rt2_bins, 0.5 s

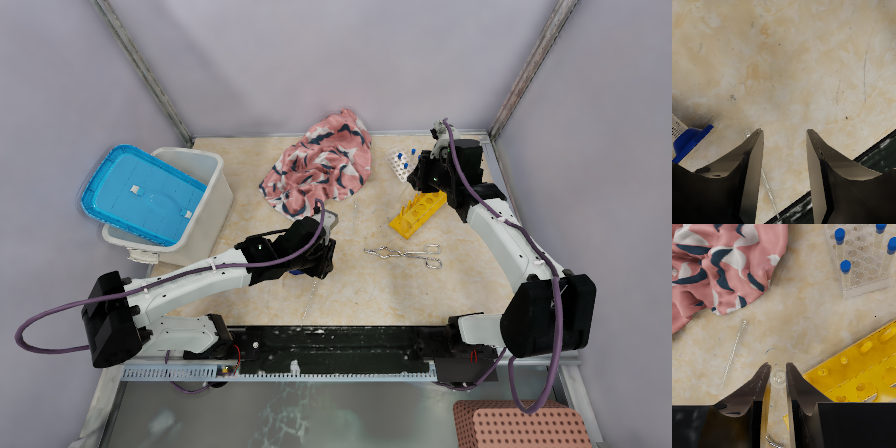R 396 -211 204, 79 34 -51, 23 -94 -27, 10. L 186 29 118, 43 -47 -77, -53 -82 21, 31. Camera -107 -23 859, 48 3 -87, 0 -100 -3

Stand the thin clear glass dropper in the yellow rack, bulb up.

0 131 81 140 104 100 111 255 111 132 104 138 136 139 163
